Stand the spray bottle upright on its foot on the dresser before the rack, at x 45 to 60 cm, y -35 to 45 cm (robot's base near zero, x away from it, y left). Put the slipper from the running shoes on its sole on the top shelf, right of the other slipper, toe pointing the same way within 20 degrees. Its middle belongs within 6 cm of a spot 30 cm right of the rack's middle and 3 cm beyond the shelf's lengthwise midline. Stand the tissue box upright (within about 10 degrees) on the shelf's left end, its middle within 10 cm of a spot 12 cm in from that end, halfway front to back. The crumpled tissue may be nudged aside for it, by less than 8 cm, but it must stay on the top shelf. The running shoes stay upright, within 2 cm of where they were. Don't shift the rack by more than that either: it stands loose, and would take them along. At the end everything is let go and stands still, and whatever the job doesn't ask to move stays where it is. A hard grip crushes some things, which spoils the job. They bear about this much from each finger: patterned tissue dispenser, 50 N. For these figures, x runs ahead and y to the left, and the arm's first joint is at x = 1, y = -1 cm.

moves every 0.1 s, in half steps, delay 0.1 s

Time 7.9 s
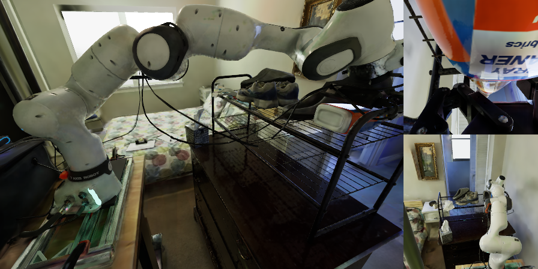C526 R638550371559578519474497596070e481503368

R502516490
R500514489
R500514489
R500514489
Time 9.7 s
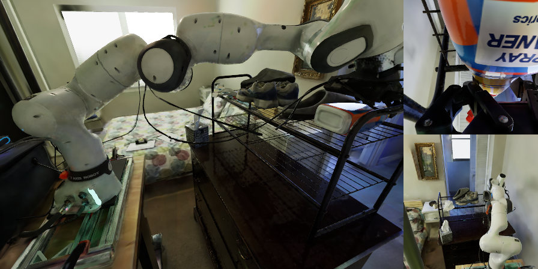C526 R639546369556581517474498596048e483509366

R434346488499502493490
R418344488499500493490
R400352485499500491490
R386364484497500490490
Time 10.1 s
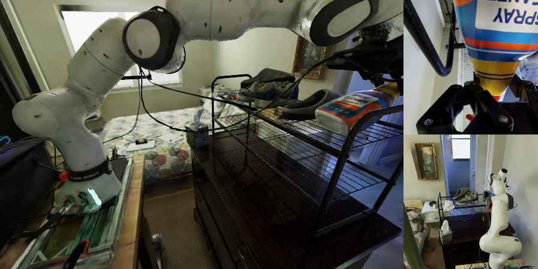C526 R634529366559579516475499597045e478495366

R402400492499500493460
R390404494499504487460
R382404493502506479460
R366394489504512469490
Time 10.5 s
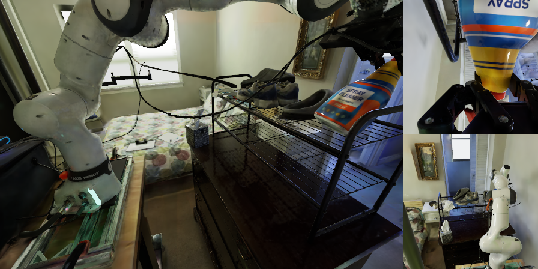C526 R626517362562577515477500597042e467479367

R379412496504508476490
R363406498506510474490
R353402496508512469490
R377416500507510473490
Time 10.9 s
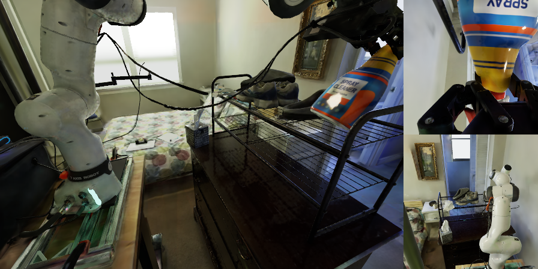C526 R616507358572569511484502599042e453466368

R367410498508512471490
R391430503506508479490
R413442506505504483490
R435454512505502487490
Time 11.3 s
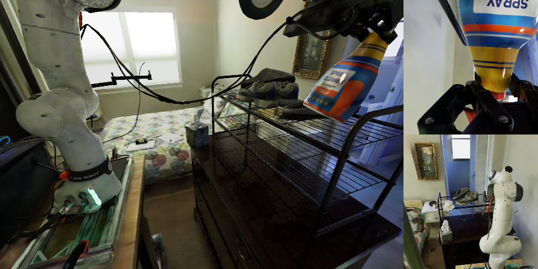C526 R605500356579561508489502599042e440458367

R452460513505500489490
R462460513505500489490
R469456513504500491490
R469458511501498492490
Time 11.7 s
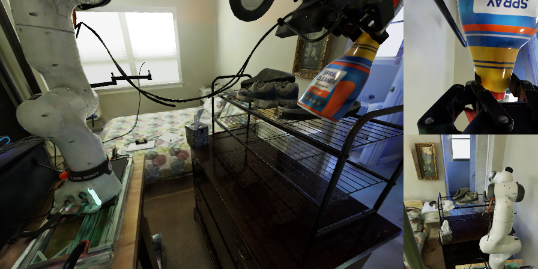C526 R601499356580560507490500600042e436456367

R474464507500498494490
R480474501
R488486497
R499496497
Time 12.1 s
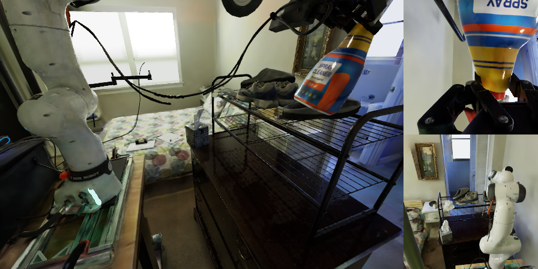C526 R597495358581558509490500599042e432454366

R504502500
R508504501
R510502502
R511500500
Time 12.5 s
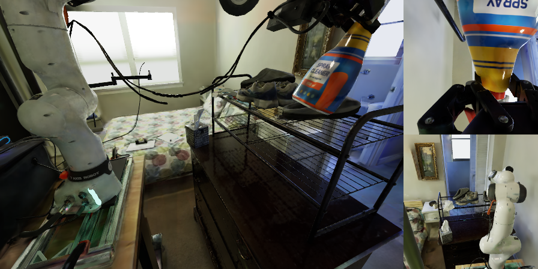C526 R596494358581558509489500599042e430453366

R511500500
R510500497
R510500497
R509500499
R509498499
R507496499
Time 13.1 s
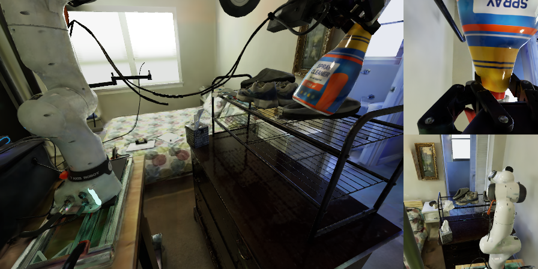C526 R597495358581558508490500599042e431454366

R507496499
R503496499
hold
hold
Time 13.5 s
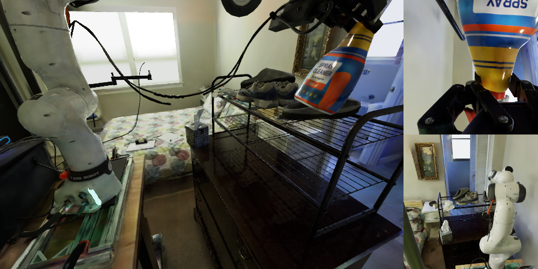C526 R598494358582557508489501599042e432454366

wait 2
R470502490499514497490
R447500481495524496490
R440502484495524496490
R431506495497520497490
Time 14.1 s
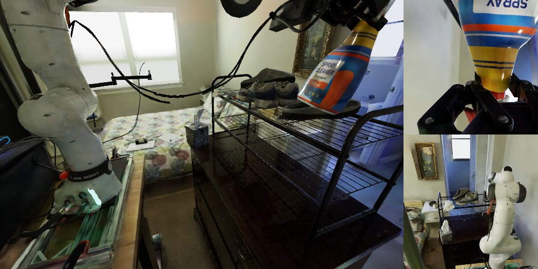C526 R597494355583556501497504600042e431454366

R421502498500520496490
R421500498500518496490
R412500492500522496490
R419502493500520496490
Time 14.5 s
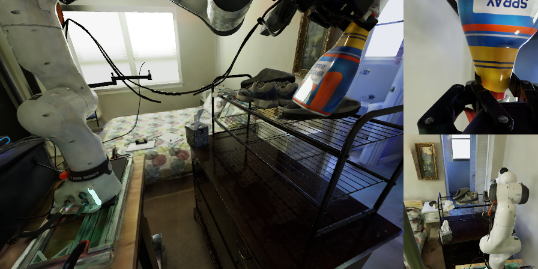C526 R591494353583554490508506600042e425452364

R424502495500518496490
R411502492496524494490
R396500486494532493490
R397502482493532495490
